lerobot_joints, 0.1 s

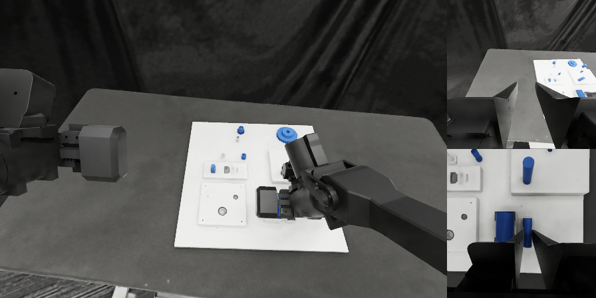R joints 21 108 71 -34 6 17, 392 -116 41, 35 2 -94, 5 -100 0, 12. L joints 0 69 73 -44 0 -1, 351 249 283, 77 0 -63, 1 -100 1, 30. Camera 143 35 547, 62 3 -78, 8 -100 2
{"right_j1.pos": 21.3, "right_j2.pos": 107.9, "right_j3.pos": 71.3, "right_j4.pos": -33.8, "right_j5.pos": 6.2, "right_j6.pos": 17.3, "right_grip.pos": 14, "left_j1.pos": 0.1, "left_j2.pos": 68.8, "left_j3.pos": 73.0, "left_j4.pos": -43.5, "left_j5.pos": 0.2, "left_j6.pos": -0.8, "left_grip.pos": 35}

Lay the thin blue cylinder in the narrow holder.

{"right_j1.pos": 21.1, "right_j2.pos": 108.1, "right_j3.pos": 70.7, "right_j4.pos": -32.8, "right_j5.pos": 5.8, "right_j6.pos": 17.0, "right_grip.pos": 6, "left_j1.pos": 0.1, "left_j2.pos": 68.8, "left_j3.pos": 73.0, "left_j4.pos": -43.5, "left_j5.pos": 0.2, "left_j6.pos": -0.8, "left_grip.pos": 35}
